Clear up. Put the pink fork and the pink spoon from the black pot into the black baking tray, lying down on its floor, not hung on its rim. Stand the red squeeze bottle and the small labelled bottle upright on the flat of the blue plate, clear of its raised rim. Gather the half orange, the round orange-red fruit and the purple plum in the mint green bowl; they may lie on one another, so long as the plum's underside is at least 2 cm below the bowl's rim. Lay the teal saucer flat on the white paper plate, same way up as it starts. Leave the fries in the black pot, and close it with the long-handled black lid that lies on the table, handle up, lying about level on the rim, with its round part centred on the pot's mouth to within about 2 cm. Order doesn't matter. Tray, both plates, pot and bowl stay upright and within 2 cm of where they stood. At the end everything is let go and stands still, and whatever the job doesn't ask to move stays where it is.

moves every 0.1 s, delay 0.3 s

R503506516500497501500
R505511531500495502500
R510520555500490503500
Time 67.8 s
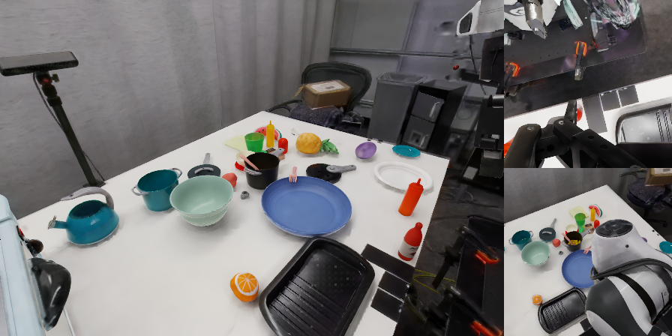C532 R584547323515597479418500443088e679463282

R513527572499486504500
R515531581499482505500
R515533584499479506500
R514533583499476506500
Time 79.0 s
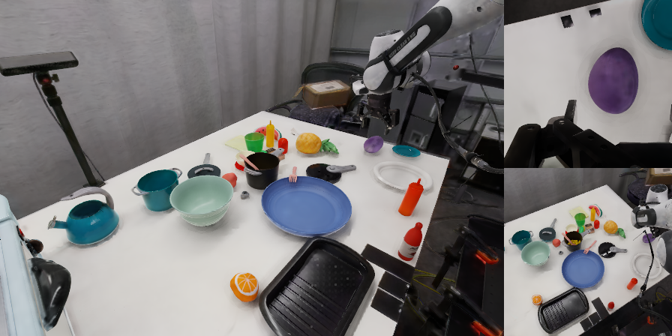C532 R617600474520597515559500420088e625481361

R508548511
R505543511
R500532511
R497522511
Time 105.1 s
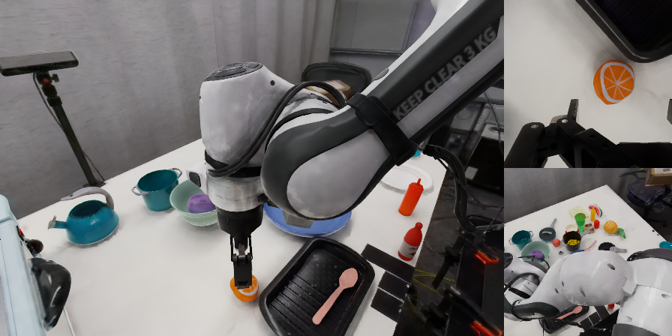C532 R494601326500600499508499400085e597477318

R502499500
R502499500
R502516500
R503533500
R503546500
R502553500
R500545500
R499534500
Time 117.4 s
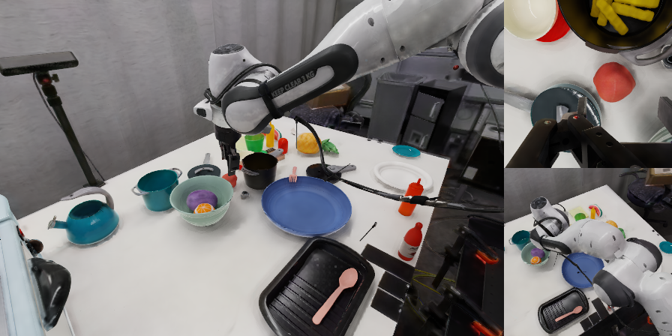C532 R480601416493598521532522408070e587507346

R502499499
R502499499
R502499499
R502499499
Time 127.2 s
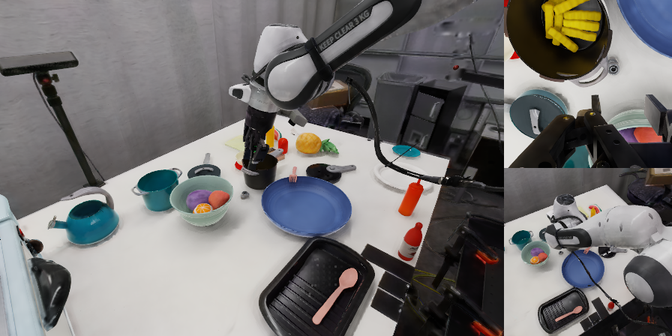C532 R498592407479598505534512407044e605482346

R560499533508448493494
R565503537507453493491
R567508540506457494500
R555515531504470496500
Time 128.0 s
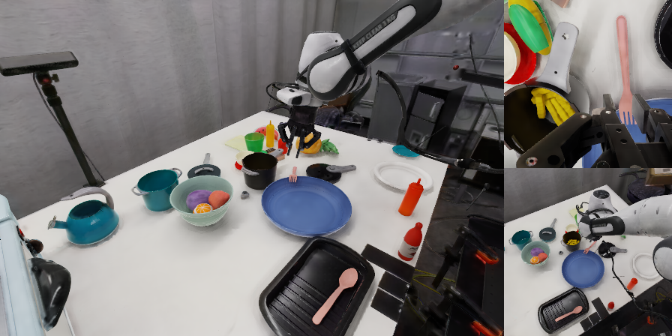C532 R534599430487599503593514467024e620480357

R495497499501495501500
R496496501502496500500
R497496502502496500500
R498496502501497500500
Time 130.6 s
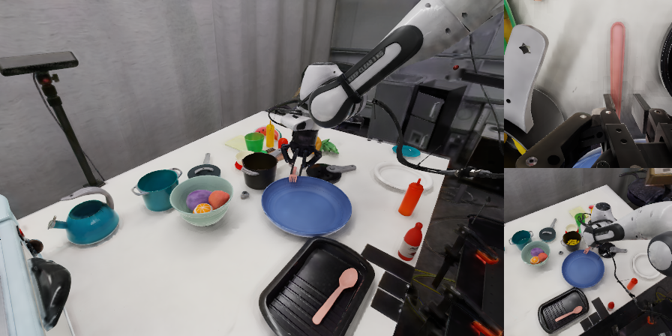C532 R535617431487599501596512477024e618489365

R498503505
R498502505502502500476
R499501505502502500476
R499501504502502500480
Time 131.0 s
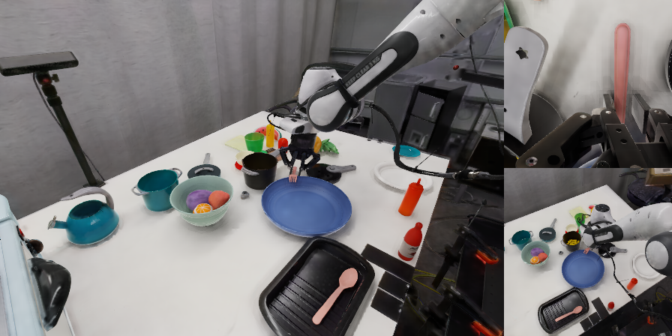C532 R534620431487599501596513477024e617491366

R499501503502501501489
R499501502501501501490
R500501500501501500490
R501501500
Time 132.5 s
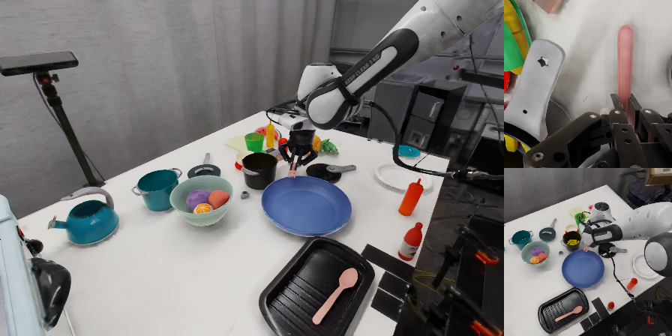C532 R533615434486599505596514476010e617489364

R505494489496500500490
R504494489496500500490
R503493491
R502492494
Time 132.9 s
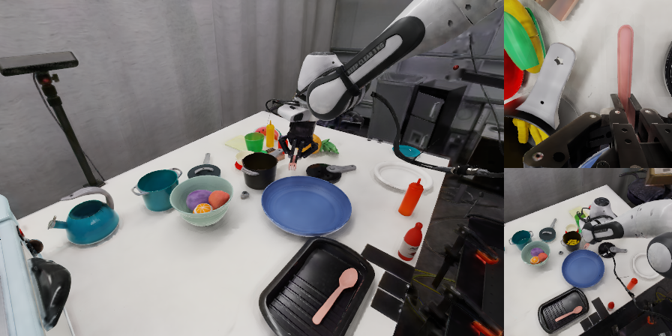C532 R533610435487599506596514476010e618487363

R502494496
R501497498
hold
hold
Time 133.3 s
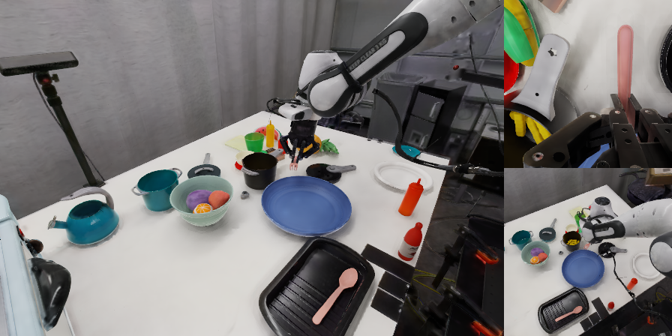C532 R534609433487599503596513475010e619486362

R500502501
R499501502
R499501502
R499501502
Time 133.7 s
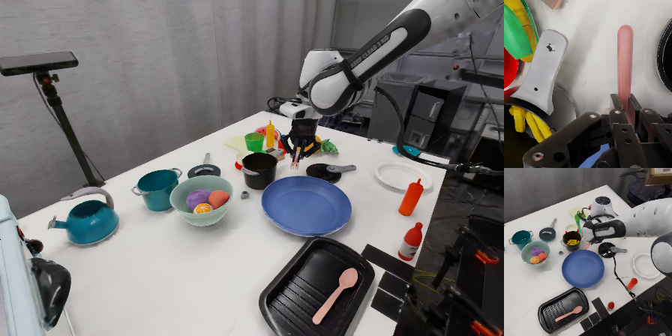C532 R534608432487599503596513475010e620485362

R498501502
R498501502
R498501502
R498501502
R497496484
R496492465501501500490
R495491438502505499490
R496490417504510497490
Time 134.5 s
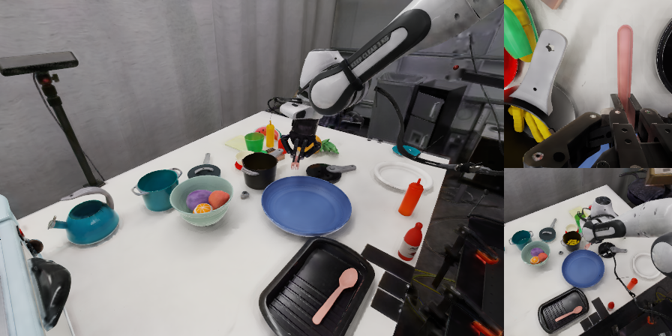C532 R534609432487599502596513476010e619484361

R499491404506515495490
R504491401509518494490
R508492404511520494490
R509492408512522494490
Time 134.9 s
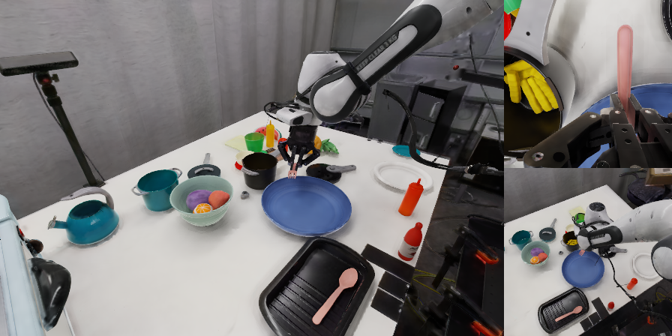C532 R530608416488599502595512471010e618480355

R509492410512523496490
R507492412513523497490
R505492413513522498490
R504493414512521498490
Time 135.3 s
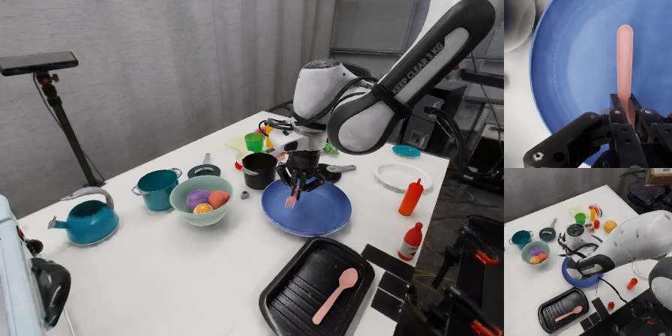C532 R528608385496599511589508455010e615471339

R504496415511518498490
R502499418511516499490
R502509435509511500490
R501518451506507500490
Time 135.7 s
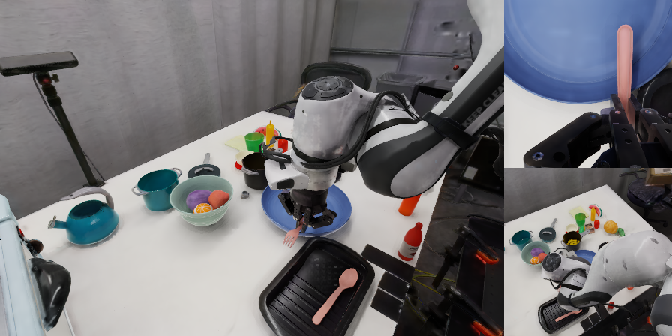C532 R528608356503598520578510438010e613467326

R501521476504504500490
R500523493503502500490
R499521502503502501490
R495518504503501502490
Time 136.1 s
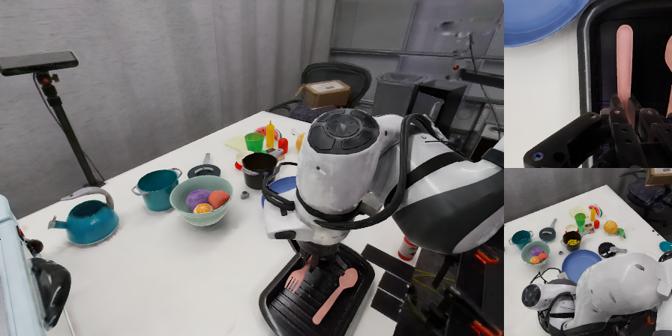C532 R528611333507597525572513431010e610467318

R493515504502501502490
R492512503502500502490
R491508502502500502490
R490505502502500503490
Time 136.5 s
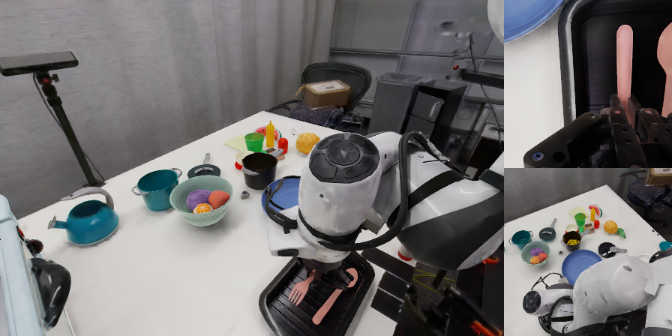C532 R530616332509596526571512430010e607469319

R490503502503500503516
R491502503503500503516
R491502502503500502516
R491502502502500502506
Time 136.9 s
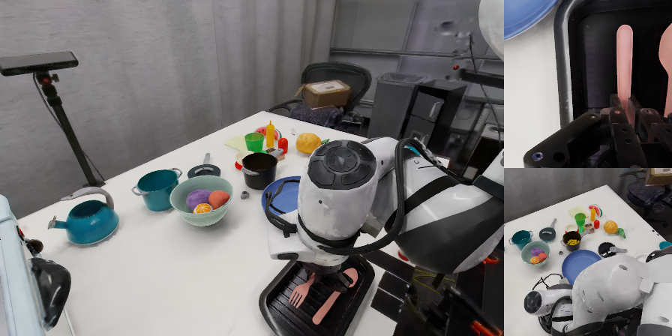C532 R530618332509596525571512430010e606470319

R492503501
R495503501
R497502500
hold
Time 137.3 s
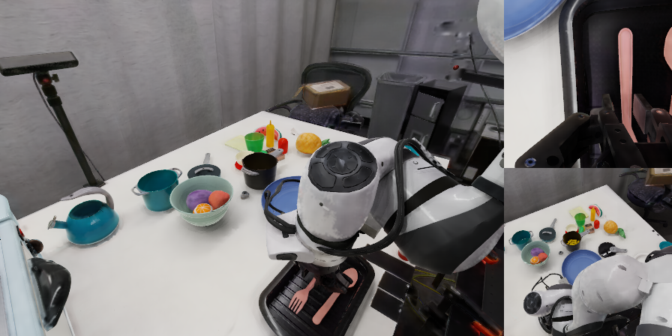C532 R529618333508596527571514430026e605471319

hold
hold
hold
hold
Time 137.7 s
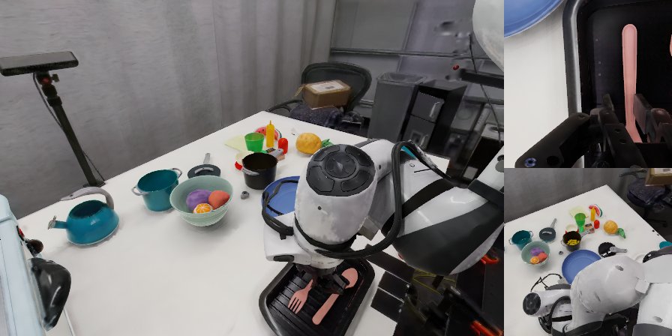C532 R528619333507596528570515431026e605471319

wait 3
R512486503
R523472506
R549459512499507496510
R573448517498513492510
R593444520498521487521
R602444519498525484514
R604447517499526482524
R603451515499526482514
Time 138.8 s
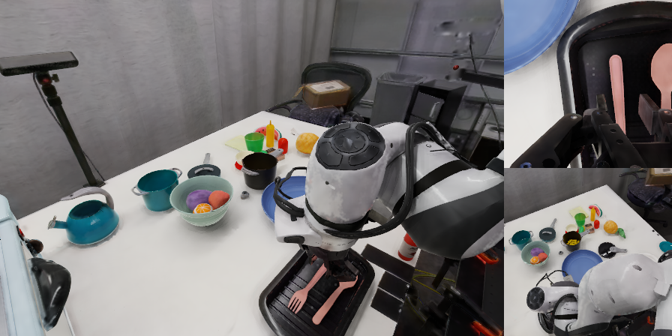C532 R537612337513596526564512424038e612466318

R588459511499520486516
R574467508500515490508
R550478502499509495500
R532486497499505498500
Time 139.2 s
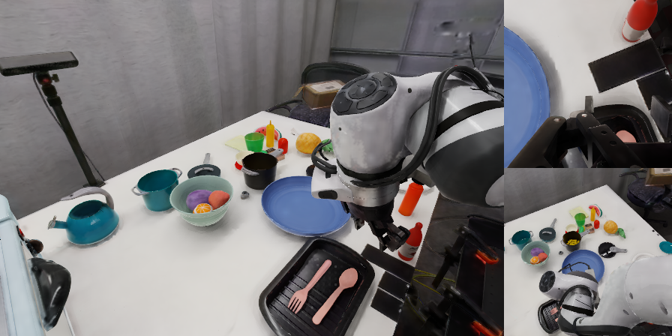C532 R564598344537591520543503410061e628459314

R520491494498502499500
R515493493
R513493494
R512493494
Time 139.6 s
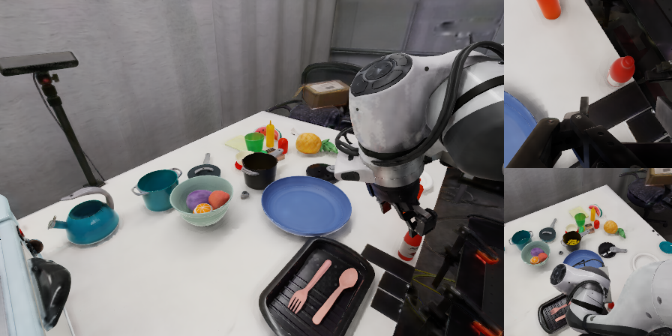C532 R576593347543588517534502406067e636456312

R509493496
R506495497
R504497499
R502499499
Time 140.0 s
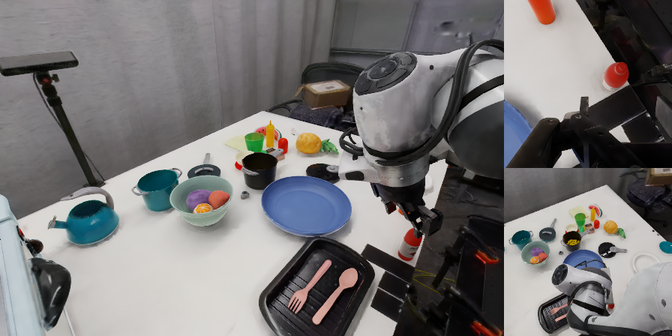C532 R578592346544588516533500406067e638456311

hold
hold
R498501500
R498501500
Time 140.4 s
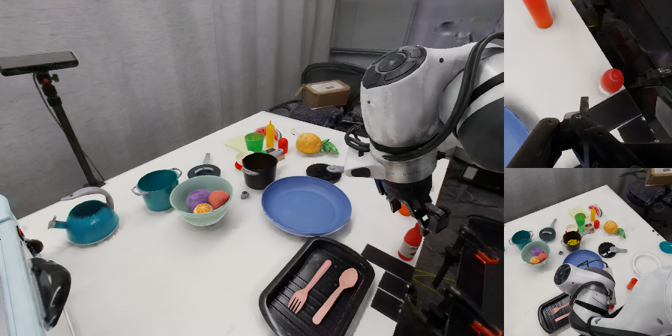C532 R580591345544588515533500406067e640456310

R498501501
R498501501
R498501501
R498501500
R498501500
R504513502
R510525504
R517539507
R522549510
R521546511
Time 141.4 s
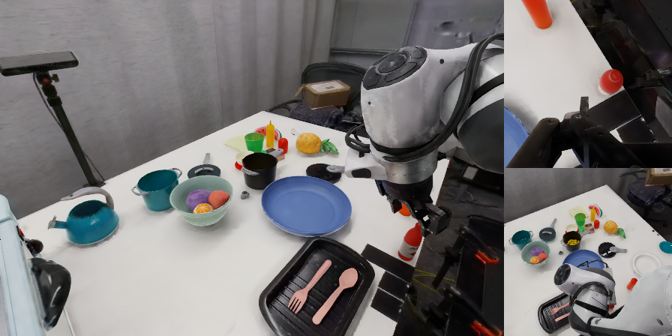C532 R581592345544588515533499406067e640456311

R518540510
R512529508
R507520506503501502500
R504512505503500502500
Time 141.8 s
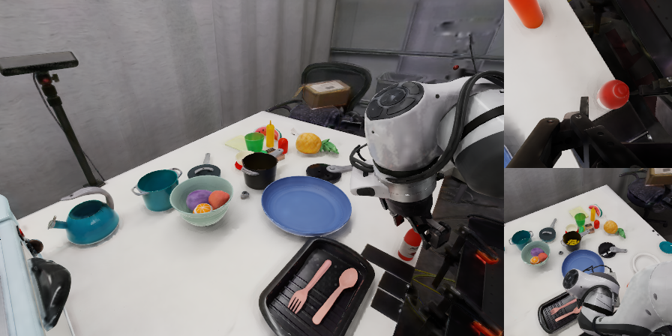C532 R586603347545588514534497406067e635457314

R502507505503500502500
R501504504503500502460
R501504504503500502460
R501503504503500502460
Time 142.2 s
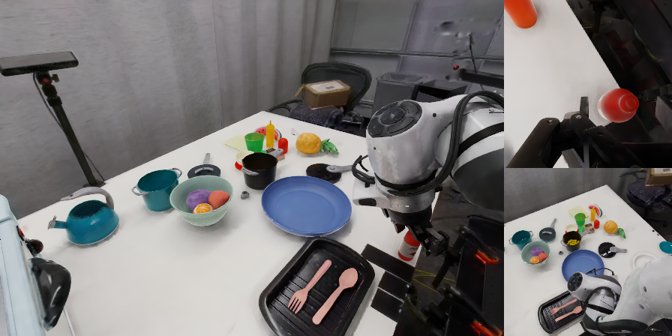C532 R589609348546588513533497406067e631458317

R501503504503500502460
R501503503502500501460
R501502501501500501469
R501502500501500501471
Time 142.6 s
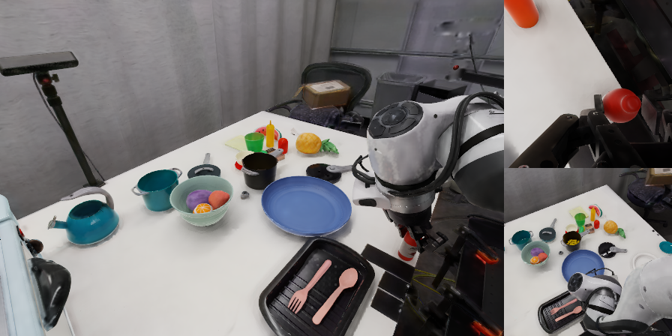C532 R589609348545588514534498406037e631458317

R501502500501500501471
R501502500501500501471
R501502500
R501502500
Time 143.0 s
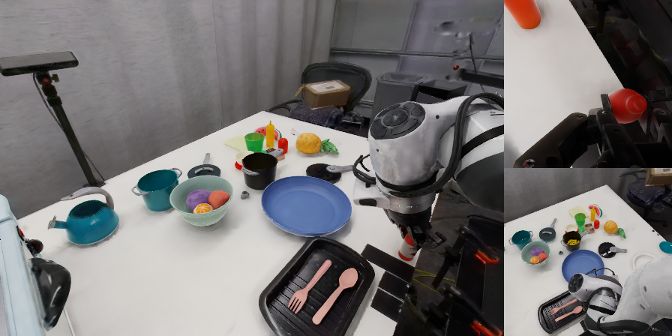C532 R589609349545588515533499406029e631458317

R501502500
R501502500
R501492500
R501482500
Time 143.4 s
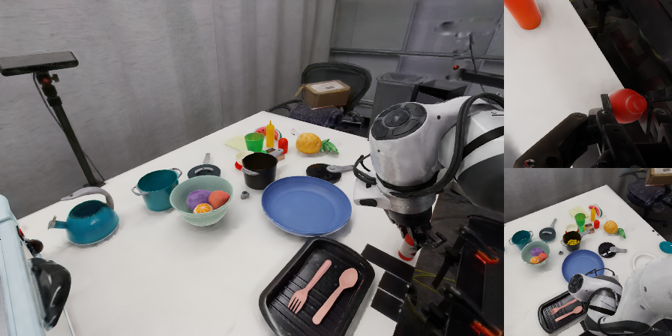C532 R589609349545588516533500406029e631458316

R501469500
R501458499
R502462497
R502471495
R503482493
R504490492497499498490
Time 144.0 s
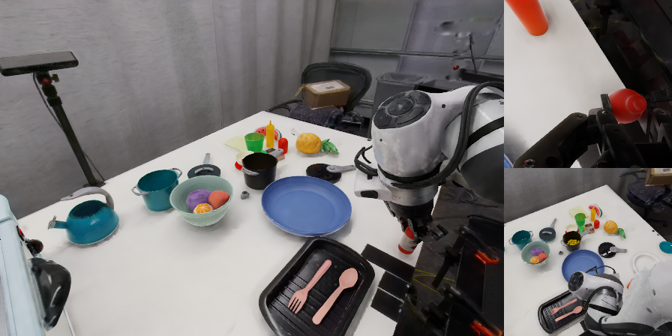C532 R588604350544588517533502405029e635457314

R505493492497500498490
R503494494497500499490
R501495497
R500496499
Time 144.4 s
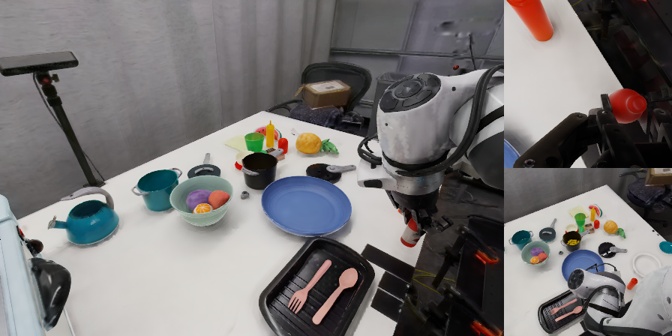C532 R589600350544588517533502406029e640456312

hold
hold
hold
hold
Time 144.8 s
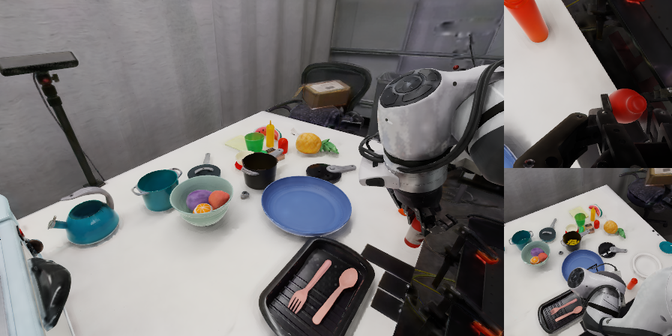C532 R589598349544588515533500406029e641455311

hold
R486496512
R473491524
R454490543
R439493559
R430500570
R426507575500500496490
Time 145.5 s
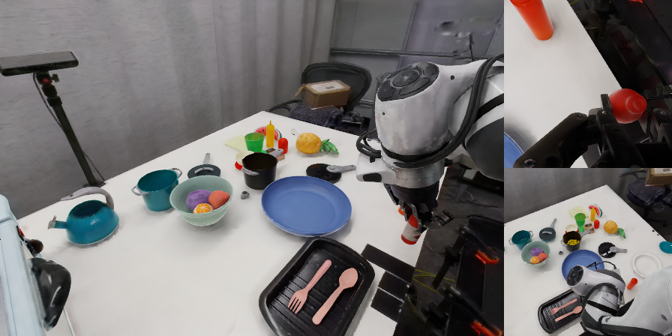C532 R586596351543589515533500406029e640456312

R425515577500500495490
R425521577500500495490
R436533566501500496490
R447544556501500496490
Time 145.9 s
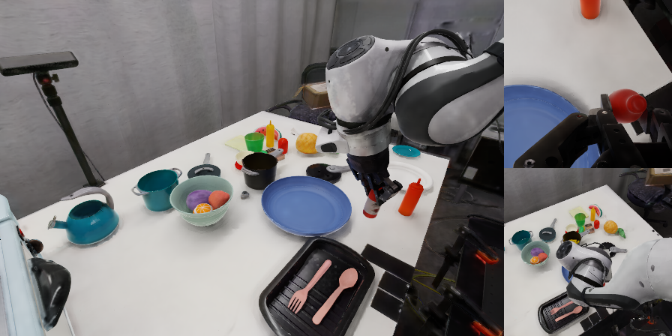C532 R568591367541590515533501406029e629459319

R467545538501499496490
R481541525501499496490
R490533517501499497490
R494526514
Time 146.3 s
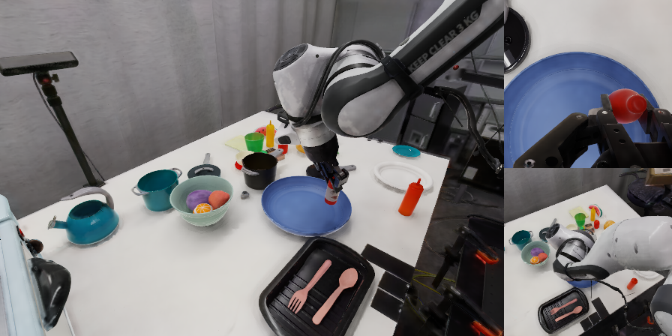C532 R551596383542590514533500405029e614468330

R495521513
R495519513
R495516513
R495515513
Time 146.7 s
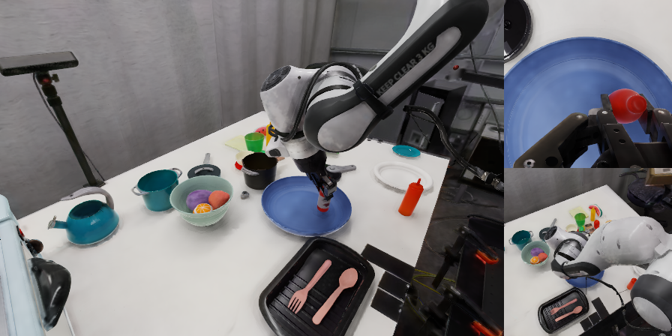C532 R548604385544589513533498406029e607474334

R495514512503500500529
R496514512503500500529
R496514512503500500529
R497513510502500500520
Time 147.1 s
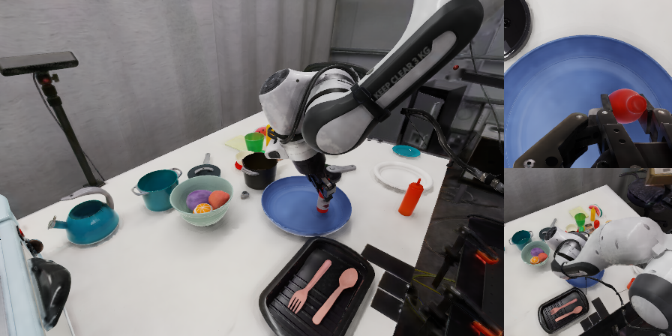C532 R548605385544589513533498406029e606475335

R498510507501501500510
R498505504
R499500501
R499497499
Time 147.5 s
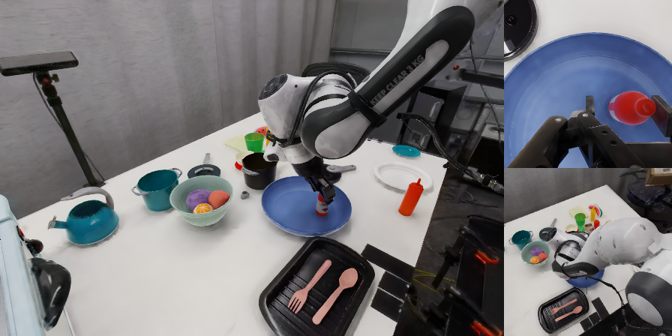C532 R548608387544588515534499406058e605476336

R500497498
R501497498
R502497498
R502498497
